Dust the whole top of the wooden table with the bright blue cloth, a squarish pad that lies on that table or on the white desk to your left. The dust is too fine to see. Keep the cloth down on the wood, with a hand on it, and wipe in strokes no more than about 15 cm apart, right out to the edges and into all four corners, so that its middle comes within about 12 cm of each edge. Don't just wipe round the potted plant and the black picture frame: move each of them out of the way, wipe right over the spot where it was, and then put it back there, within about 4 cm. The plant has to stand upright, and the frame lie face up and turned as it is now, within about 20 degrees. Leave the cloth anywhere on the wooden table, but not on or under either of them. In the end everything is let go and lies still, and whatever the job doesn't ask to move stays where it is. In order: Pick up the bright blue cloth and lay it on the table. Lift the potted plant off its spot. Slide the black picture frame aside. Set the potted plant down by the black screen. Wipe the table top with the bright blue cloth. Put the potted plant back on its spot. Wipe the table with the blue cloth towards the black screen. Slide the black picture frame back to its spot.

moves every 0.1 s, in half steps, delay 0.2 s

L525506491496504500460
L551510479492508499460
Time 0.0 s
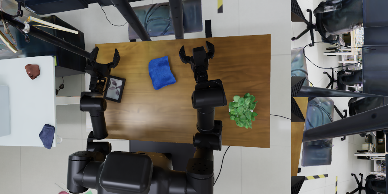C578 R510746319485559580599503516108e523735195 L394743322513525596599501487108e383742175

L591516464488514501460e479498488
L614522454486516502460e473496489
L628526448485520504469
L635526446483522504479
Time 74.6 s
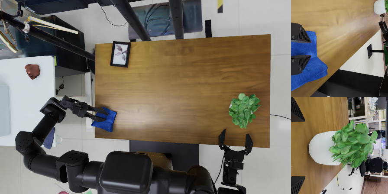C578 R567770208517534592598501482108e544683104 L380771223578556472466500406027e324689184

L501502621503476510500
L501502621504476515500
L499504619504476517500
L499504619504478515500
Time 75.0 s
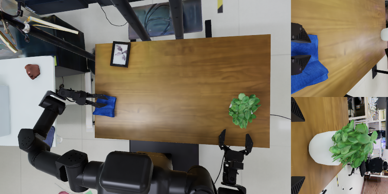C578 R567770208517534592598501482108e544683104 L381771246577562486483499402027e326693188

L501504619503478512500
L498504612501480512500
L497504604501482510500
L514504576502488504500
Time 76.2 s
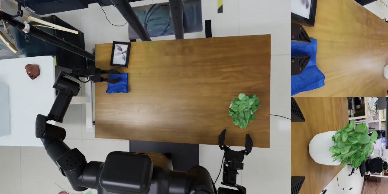C578 R567770208517534592598501482108e544683104 L407771278578563498497501400027e338705203

L510502497
hold
hold
hold
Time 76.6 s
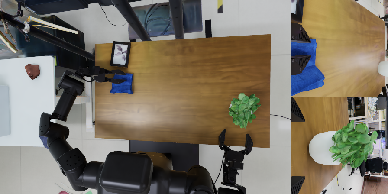C578 R567770208517534592598501482108e544683104 L410771278579561496495500400027e340707204

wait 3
L475502505500494504500
L448502514499488506500
L413504527501482510500
L394504533501480510500
L390504532499482510500
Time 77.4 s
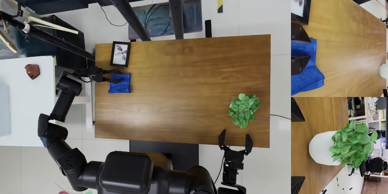C578 R567770208517534592598501482108e544683104 L402771280578563501501500400027e338706203

L394504529499484508500
L428504516499490506500
L455504503500494504500
L511502471500502500500
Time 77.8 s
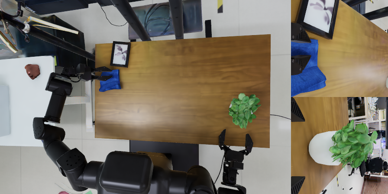C578 R567770208517534592598501482108e544683104 L384771285575566508510500401027e336703201

L548502445500508496500
L577502426499516492500
L583502425499518492500
L581502422499518492500
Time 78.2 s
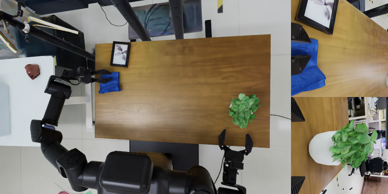C578 R567770208517534592598501482108e544683104 L392771277577564505506500400027e333702197

L579502418499518492500
L560502408499518492500
L541502398499518494500
L520502392498516496500
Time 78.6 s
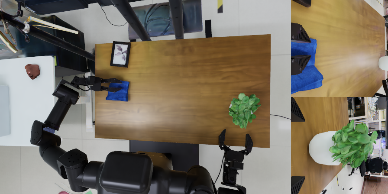C578 R567770208517534592598501482108e544683104 L407770261581559495493501400027e331701192

L510502386498516496500
L517502399498512496500
L528502414498508496500
L558502444498502498500
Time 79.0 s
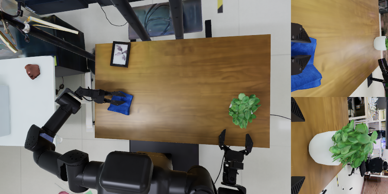C578 R567770208517534592598501482108e544683104 L411770240582556487484501401027e327697186

L584502471498496500500
L602500487498490500500
L605500493498486500500
L594500508500482500500
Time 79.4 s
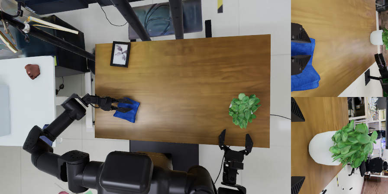C578 R567770208517534592598501482108e544683104 L426770234583555489487500401027e327698184

L580500523500478500500
L552502558500474502500
L529502588500472502500
L512502614502468504500
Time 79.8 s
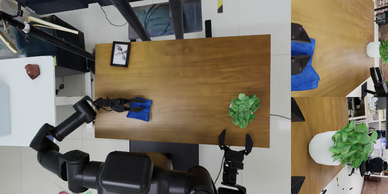C578 R567770208517534592598501482108e544683104 L443770238584555501501499400027e331705185

L507502621502466504500
L504502613502466504500
L501502603502466504500
L497476566502468504500
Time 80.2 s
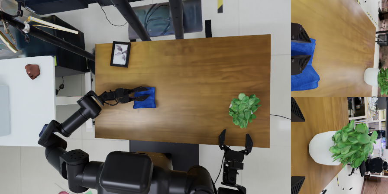C578 R567770208517534592598501482108e544683104 L446770260581556519523499403027e336711188

L492448535500470502500
L494428517502472498534
L492428519504472498534
L477458546502472502526
